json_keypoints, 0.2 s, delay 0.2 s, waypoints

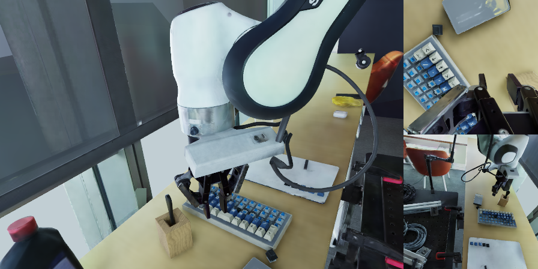R 568 255 126, -1 0 -100, 56 83 0, 32. Camera 352 557 450, 56 -72 -41, -81 -57 -9
{"arm": {"points": [568.5, 255.1, 246.1, 553.0, 233.9, 126.1, 582.4, 277.1, 126.1]}}

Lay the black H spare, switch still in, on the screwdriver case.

{"arm": {"points": [504.4, 223.8, 216.1, 486.7, 204.4, 96.1, 522.8, 242.4, 96.1]}}
